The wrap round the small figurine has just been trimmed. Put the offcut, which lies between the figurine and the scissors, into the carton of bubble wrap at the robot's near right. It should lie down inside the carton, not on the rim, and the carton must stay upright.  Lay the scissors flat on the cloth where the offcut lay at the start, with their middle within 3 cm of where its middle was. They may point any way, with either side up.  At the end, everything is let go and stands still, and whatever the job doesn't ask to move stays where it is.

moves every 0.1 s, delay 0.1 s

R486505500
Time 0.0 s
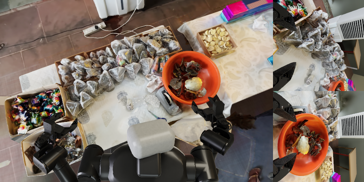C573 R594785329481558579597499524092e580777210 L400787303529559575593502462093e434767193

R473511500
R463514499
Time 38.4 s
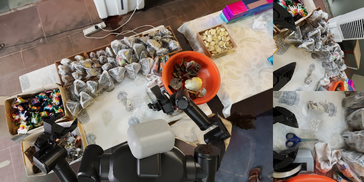C573 R527824332478591534585500553060e602763268 L400787303529559575593502462092e434767193

done
